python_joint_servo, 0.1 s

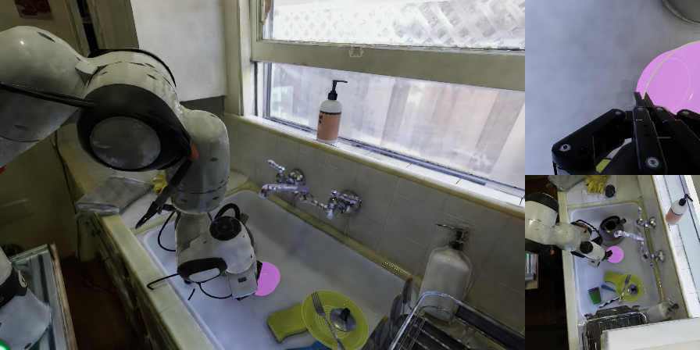R joints -33 59 15 -126 -1 198 48, 510 -106 -138, 30 10 -95, 91 26 31, 3. Camera 173 -534 559, 58 67 -47, 76 -65 1
arm.servo_j([-0.580, 1.029, 0.267, -2.205, -0.018, 3.463, 0.836])
arm.gripper.move(0.003)

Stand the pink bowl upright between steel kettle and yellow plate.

arm.servo_j([-0.591, 1.044, 0.273, -2.206, -0.035, 3.481, 0.824])
